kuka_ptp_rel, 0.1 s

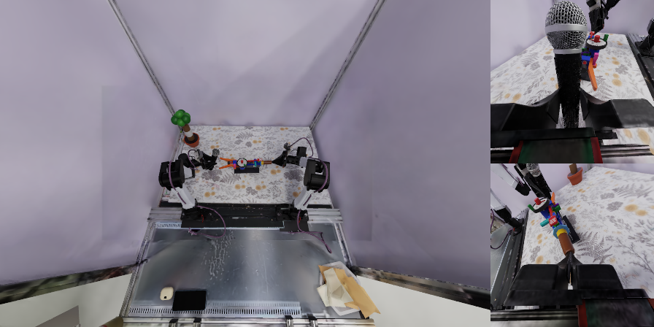R joints -10 105 52 -6 -80 -35, 349 -202 97, 26 95 -14, 88 -30 -38, 0. L joints 13 106 32 71 83 2, 342 215 111, 34 -94 0, -94 -34 1, 37. Camera -175 -4 972, 50 0 -87, 1 -100 0

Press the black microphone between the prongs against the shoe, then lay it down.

L: PTP_REL {A1 0.02, A2 0.17, A3 0.17, A4 -0.03, A5 0.16, A6 -0.02}
L: GRIP(0.0)
